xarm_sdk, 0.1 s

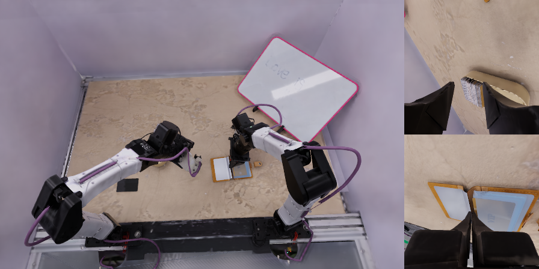R 254 -146 24, 7 29 -96, -6 -95 -29, 0. L 306 55 121, 37 -48 -79, -69 42 -58, 50. Camera -86 -27 938, 47 0 -88, -4 -100 -2
right.set_servo_cartesian([253.7, -145.6, 24.5, -163.1, -2.6, -4.6])
right.set_gripper_position(0)
left.set_servo_cartesian([306.2, 55.1, 121.2, -143.5, -10.2, -128.7])
left.set_gripper_position(478)

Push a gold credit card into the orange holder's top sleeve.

right.set_servo_cartesian([257.5, -147.1, 25.3, -163.5, -3.3, -5.0])
left.set_servo_cartesian([323.0, 93.6, 131.7, -141.0, 0.0, -130.8])
left.set_gripper_position(479)
